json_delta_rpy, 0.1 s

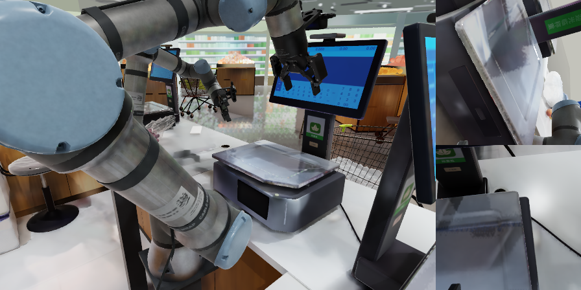R 363 -392 422, 48 1 -88, -2 -100 -2, 88. L 475 100 254, -25 -90 -35, -33 -26 91, 88. Camera -193 -830 522, 51 79 -35, 84 -55 -1

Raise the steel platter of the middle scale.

{"left": {"position": {"x": 0.4, "y": -24.6, "z": -19.3}, "rotation": {"roll": -2.5, "pitch": 3.6, "yaw": -0.1}}}
